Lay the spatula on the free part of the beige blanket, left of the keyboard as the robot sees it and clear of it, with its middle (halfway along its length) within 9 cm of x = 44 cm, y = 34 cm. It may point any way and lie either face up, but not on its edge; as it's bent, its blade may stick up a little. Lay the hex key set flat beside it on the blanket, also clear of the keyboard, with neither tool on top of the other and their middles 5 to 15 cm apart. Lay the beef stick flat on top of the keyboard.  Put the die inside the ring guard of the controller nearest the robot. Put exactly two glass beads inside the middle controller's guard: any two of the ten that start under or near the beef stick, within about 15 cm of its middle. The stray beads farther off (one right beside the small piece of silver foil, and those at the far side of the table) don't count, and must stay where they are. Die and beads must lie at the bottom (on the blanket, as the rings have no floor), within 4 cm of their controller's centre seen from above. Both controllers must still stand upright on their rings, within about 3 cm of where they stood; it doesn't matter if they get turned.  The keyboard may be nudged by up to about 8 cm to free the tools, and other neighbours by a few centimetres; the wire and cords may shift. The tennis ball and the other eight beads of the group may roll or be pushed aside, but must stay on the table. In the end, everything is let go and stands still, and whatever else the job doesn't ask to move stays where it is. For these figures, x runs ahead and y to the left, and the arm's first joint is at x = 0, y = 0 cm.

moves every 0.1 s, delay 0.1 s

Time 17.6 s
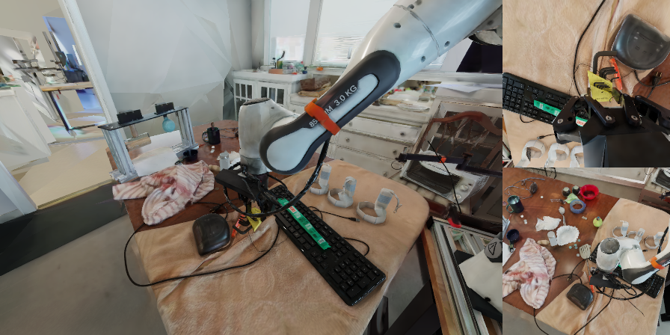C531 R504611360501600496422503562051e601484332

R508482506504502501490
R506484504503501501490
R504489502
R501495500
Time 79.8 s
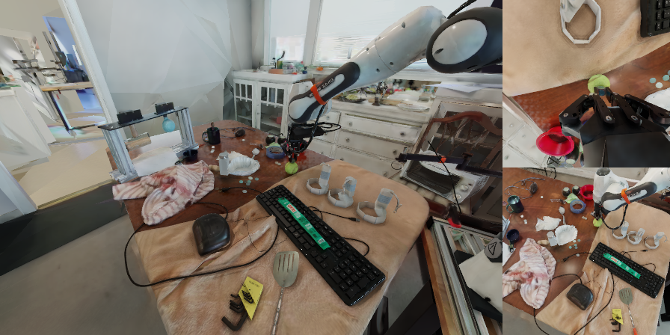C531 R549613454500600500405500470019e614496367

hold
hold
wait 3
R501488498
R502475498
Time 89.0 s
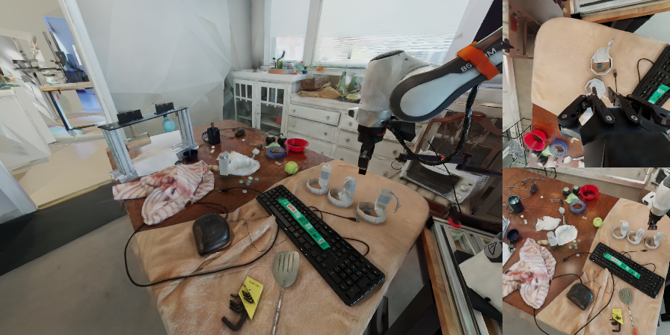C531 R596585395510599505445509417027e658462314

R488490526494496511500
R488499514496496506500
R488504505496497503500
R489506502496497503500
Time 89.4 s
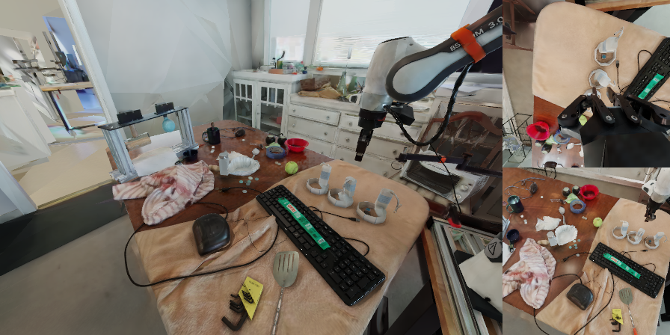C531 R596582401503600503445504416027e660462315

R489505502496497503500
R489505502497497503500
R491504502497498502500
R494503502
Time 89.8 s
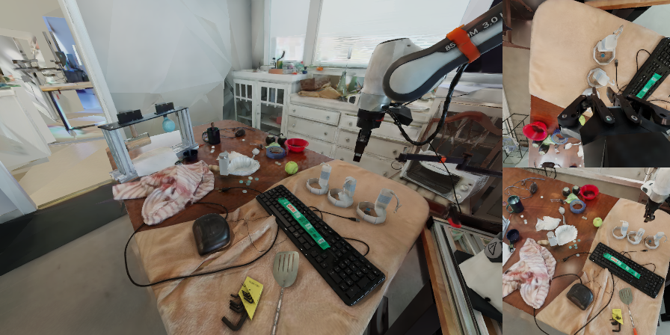C531 R594583401501600501447501415027e658462317

R497502501
hold
hold
R501498498
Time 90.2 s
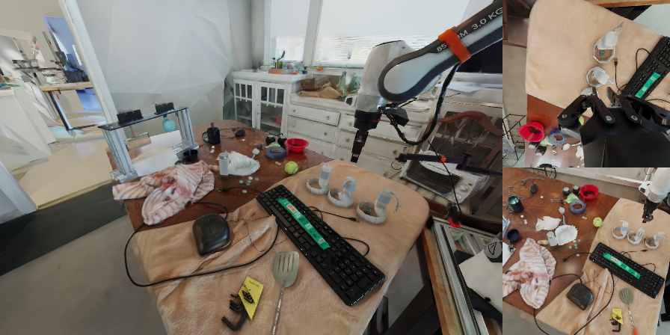C531 R593583402500600500447500415027e657462319

R501498498
R501498498
R501498498
R501498498
R501498498
R501498498
R501498498
R501499498
R502499498
R502500498
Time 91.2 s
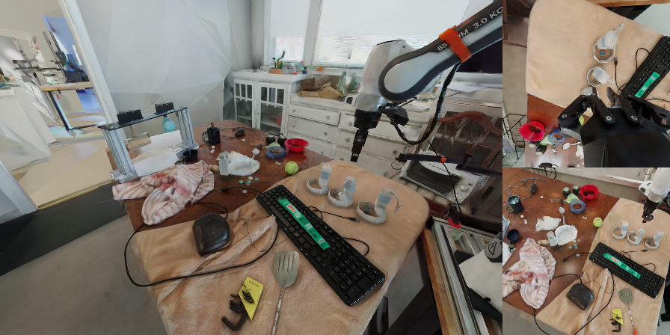C531 R592583402500600500447500415027e657462318

R502501498
R502501498
R502501498
hold
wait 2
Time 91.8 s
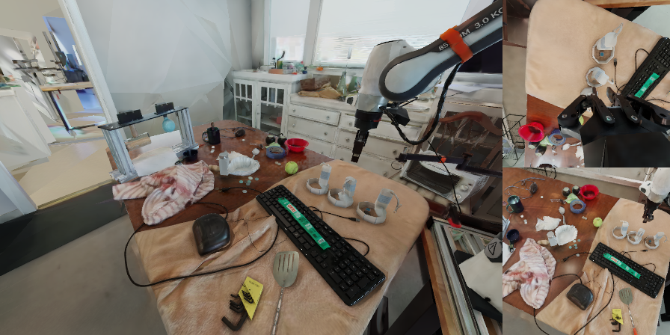C531 R593583401500600499447500415027e658462318

done
